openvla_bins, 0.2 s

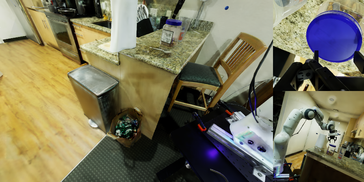R 266 -527 757, -20 39 90, -42 80 -43, 64. Camera 310, 7 -74 -67

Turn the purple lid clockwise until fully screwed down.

134 125 133 113 103 130 205
